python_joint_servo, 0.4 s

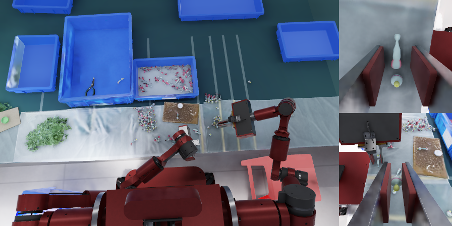R joints 123 -65 -84 -91 82 115 -63, 380 -275 174, -1 79 -61, 100 1 0, 10. L joints -89 -133 149 -75 16 98 25, 314 -140 15, 3 -25 -97, -99 -11 0, 26. Camera 53 -10 1284, 34 -2 -94, -5 -100 1
right.servo_j([2.139, -1.136, -1.472, -1.594, 1.436, 2.009, -1.092])
right.gripper.move(0.010)
left.servo_j([-1.559, -2.315, 2.596, -1.305, 0.282, 1.706, 0.439])
left.gripper.move(0.026)

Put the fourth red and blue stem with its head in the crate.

right.gripper.move(0.000)
left.servo_j([-1.558, -2.315, 2.593, -1.304, 0.281, 1.700, 0.443])
left.gripper.move(0.019)
